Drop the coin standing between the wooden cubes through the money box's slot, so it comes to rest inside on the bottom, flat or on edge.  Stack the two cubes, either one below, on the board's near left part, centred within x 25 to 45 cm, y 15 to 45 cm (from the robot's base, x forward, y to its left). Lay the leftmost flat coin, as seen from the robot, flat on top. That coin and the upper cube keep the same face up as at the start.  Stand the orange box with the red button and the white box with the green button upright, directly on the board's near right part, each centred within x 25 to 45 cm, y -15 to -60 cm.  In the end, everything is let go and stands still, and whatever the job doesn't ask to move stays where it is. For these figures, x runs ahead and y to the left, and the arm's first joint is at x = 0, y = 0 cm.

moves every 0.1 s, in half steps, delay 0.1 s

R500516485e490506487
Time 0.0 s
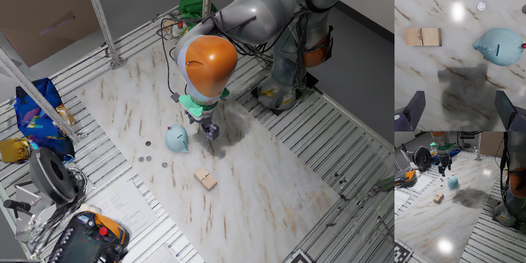C563 R505723363497600498567500426087e576601426

R500560446499500498500e467522455
R506616405500500496500e440546412
R521664381504498494500e430568377
R536682382506496493500e440584363
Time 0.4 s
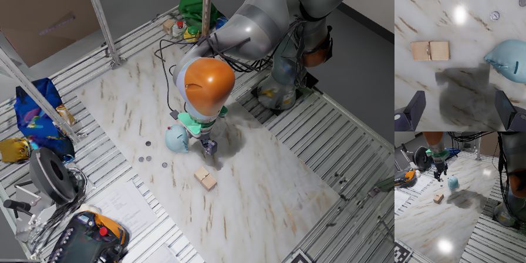C563 R504736349497600496566499425087e571606418

R542668403507498495500e458582377
R531618444507498497500e476560415
R516554481e490530461
R498514496
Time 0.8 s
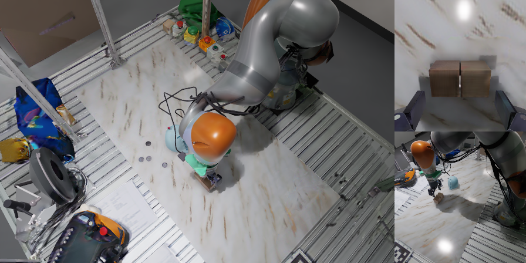C563 R511763333500600500567500426087e564618398

R496500500
hold
hold
hold
R501502502500502500460
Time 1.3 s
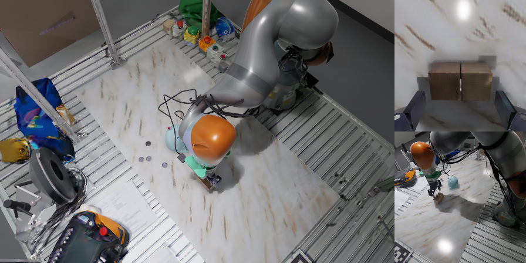C563 R511764332500600500567500426087e563619397

R501502502500502500460
R500502500500500500460
R500502500500500500460
R500502500500500500460
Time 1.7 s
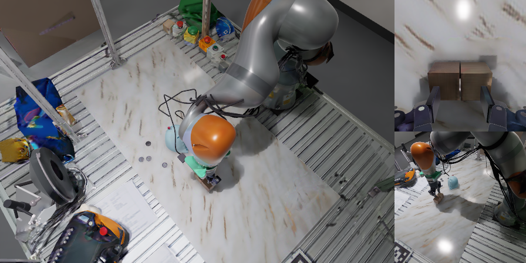C563 R511764332500600500567500426051e563619397

R500502500500500500460
R500502500500500500466
R500502500500500500483
R500502500500500500492
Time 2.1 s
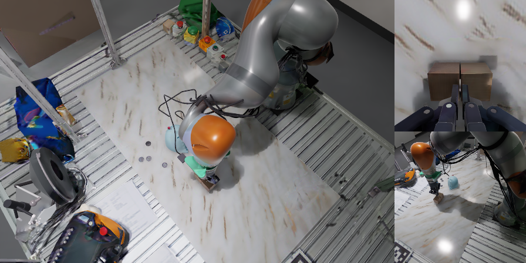C563 R511764332500600500567500426005e563619397

hold
R500502500
R500504500
hold
R500504500
R500488500
R500474500
R492448512
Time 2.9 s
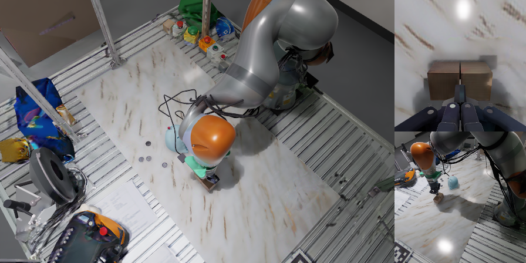C563 R511763333501600501567500426001e564618398

R480430521499502503498
R469422534499506503498
R464422545498506501498
R473450528
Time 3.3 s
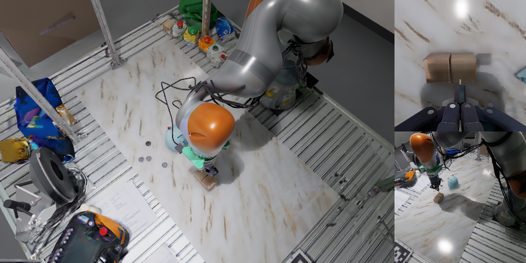C563 R508752338501600501566501425001e566615402

R484478509
R499494498
R500496500
hold
hold
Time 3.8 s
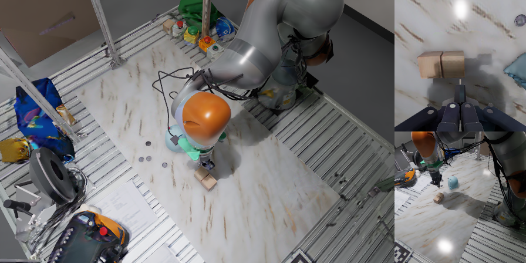C563 R506748341500600500565500424001e566613406

hold
R485500517e497498508
R450504564e483494528
R413508620501504502498e469492551
R400510657501508502498e464488566
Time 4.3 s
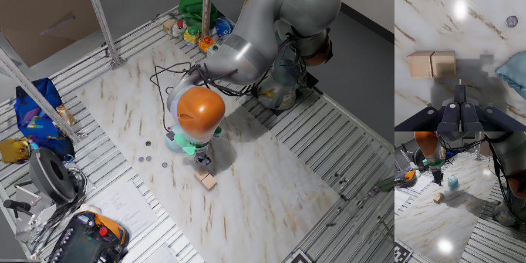C563 R500748348500600500566500425001e564612409

R416510653500508500498e470490564
R445506609500508500498e481494544
R478502548e492498518
R496500510
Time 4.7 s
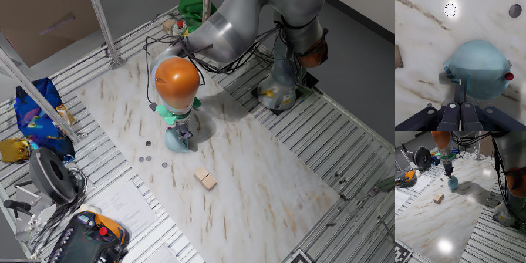C563 R485750373500600500562500422001e559610419

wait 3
R499500503
R497500503
R497498503
R497500503
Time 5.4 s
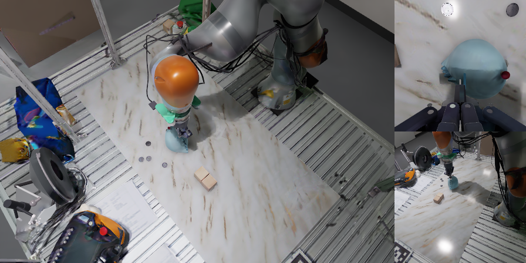C563 R485750373500600500562500422001e559610420

R497502503
R498504505
R496504506
R496504506
R498506505
R498506505
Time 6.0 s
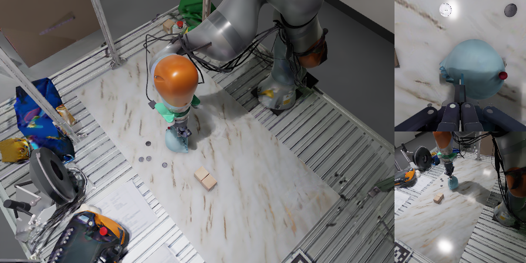C563 R484750374499600500562500422001e559610420

R498508505
R498508505
R498508505
R498508505
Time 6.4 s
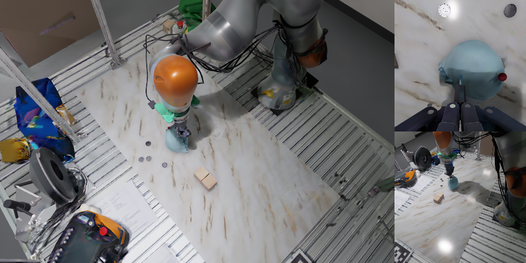C563 R484750374499600500563500422001e559610420

R500508504
R500508504
R500508504
R500510504
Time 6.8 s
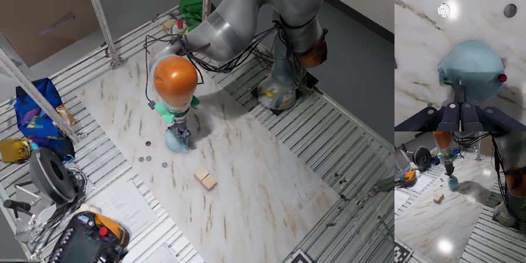C563 R484751374499600500563500422001e558611420

R502508504
R502506504
R500504504
R499504503
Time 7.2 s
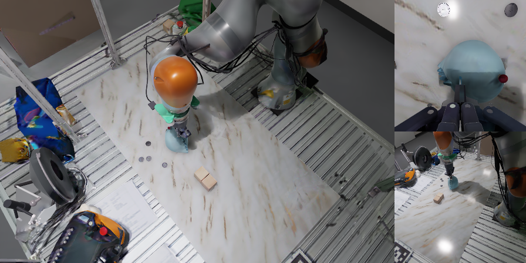C563 R484752374499600500562500422001e558611420

R499504503
hold
hold
hold
R500500500500500500514
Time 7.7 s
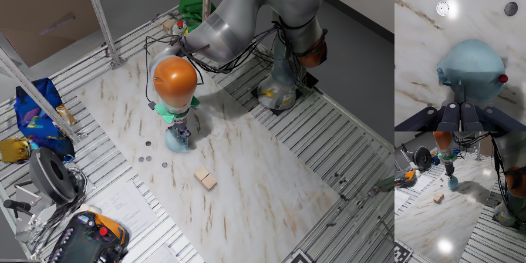C563 R484752375500600500562500422001e558611419

R500498500500500500507
R500498500500500500509
hold
R500492500500500500510
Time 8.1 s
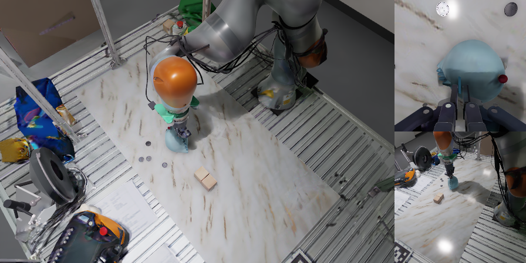C563 R484752375500600500562500422009e558611419

R500484500500500500510
R500474500500500500540
R497468499500500500540
R503464490500514500540
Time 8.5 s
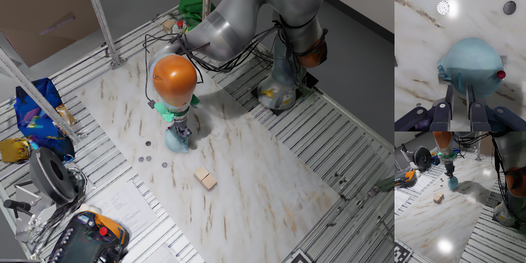C563 R484749375501600501562500422032e559610420

R506462483499528503535
R507476484499518503522
R503488492500504500509
hold
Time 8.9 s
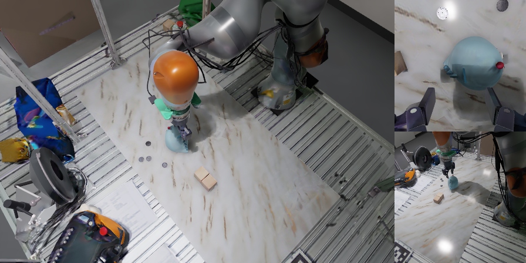C563 R485744373500600500552500414067e561609420

hold
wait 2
R501502497e502500499
R504504494500504500500e501500497
R505506487500510500500e500500496
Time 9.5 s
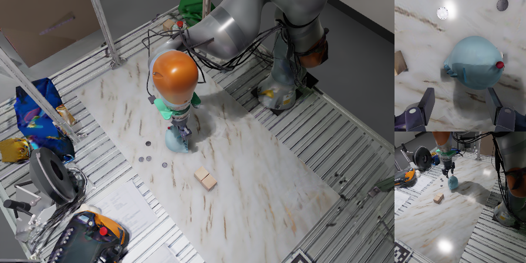C563 R485744373500600500551500414067e561609419

R509508479500514500500e501502493
R512512471500518500500e500504489
R516514465498522501500e500504485
R519516462500524500500e501506482
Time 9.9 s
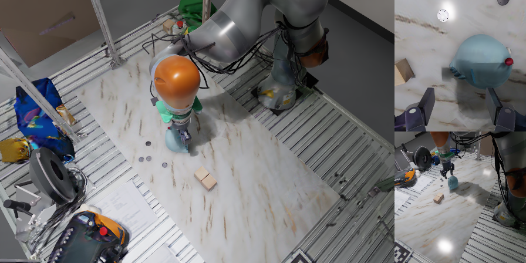C563 R487746368500600500537500407067e561610417

R523518460500528500500e500508478
R521522457501532502500e499510477
R524522453500534500500e501510476
R532524450500534500500e500512474
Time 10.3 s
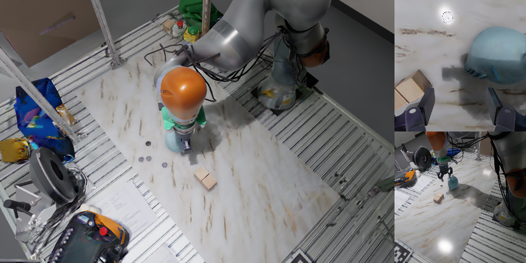C563 R491750360500600500513500401067e561612413

R531524449500536500500e499512472
R535526447500536500500e501512471
R535526447500536500500e501514470
R537526448500536500500e503514471
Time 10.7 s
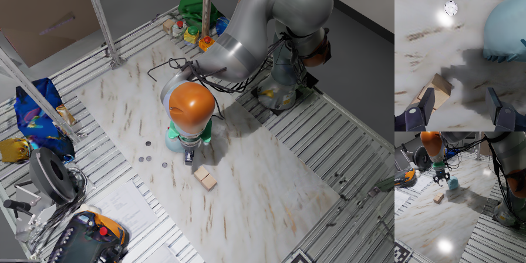C563 R497754351500600500486500401067e562613409

R537526448500536500500e503514471
R539526452500536500500e505514470
R539524454500534500500e506514472
R536522457500534500500e506512474
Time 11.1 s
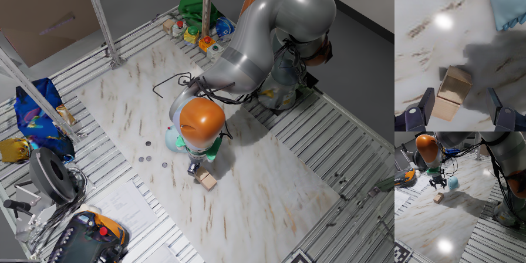C563 R505759340500600500455500411067e563616403

R535522458500532500500e505512474
R534522462500528500500e505512476
R534520467500524500500e506510478
R529516471500522500500e505510481
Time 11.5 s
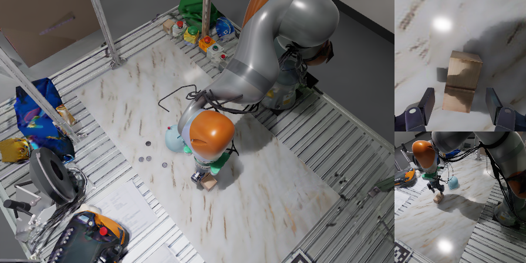C563 R511764333500600500435500424067e564618398

R526514474500520500500e504508483
R520512479500514500500e503508486
R515508485500510500500e503506490
R509504490e501504493
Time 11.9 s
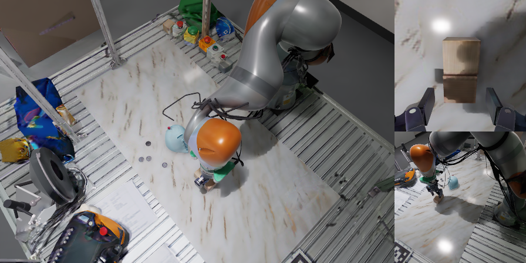C563 R515766330500600500427500432067e565619396

R504502494e500502496
R500500496
R499500498
hold
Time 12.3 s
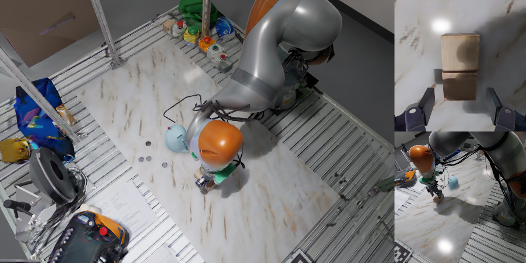C563 R515766329500600500426500433067e565620395

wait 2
R500512500
R500524500
R502526504
R502526504
R501528502
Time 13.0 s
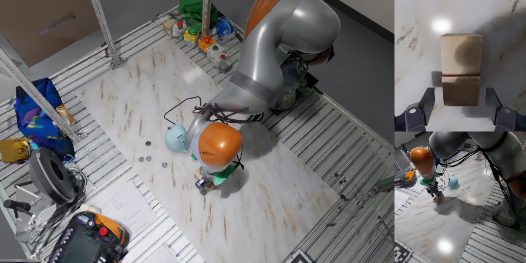C563 R515770329499600500426499433067e564621394

R502526504
R502522504
R501518502
R501512502502500499460
